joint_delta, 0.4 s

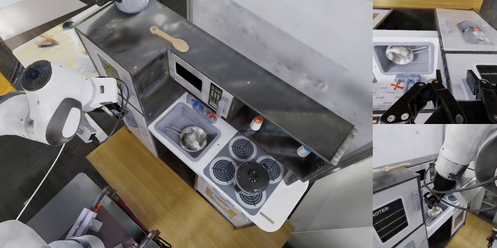R joints 4 -26 23 -153 6 149 23, 433 194 258, 38 5 -92, 0 100 5, 45. Camera 272 -244 952, 34 29 -89, 65 -76 0

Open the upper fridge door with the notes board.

R502533515557460530453500
